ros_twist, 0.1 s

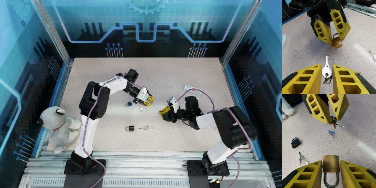R 284 -95 65, 33 83 -44, 82 -49 -30, 24. L 337 -27 88, -33 -82 -46, -83 49 -27, 14. Camera -166 19 938, 55 1 -83, 1 -100 -1

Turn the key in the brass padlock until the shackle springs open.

right_twist: {linear: {x: 0.000, y: 0.000, z: 0.000}, angular: {x: 0.00, y: 0.00, z: 0.00}}
right_gripper: {position: 0.018}
left_twist: {linear: {x: 0.000, y: 0.000, z: 0.000}, angular: {x: -0.01, y: -0.02, z: 0.03}}
left_gripper: {position: 0.008}
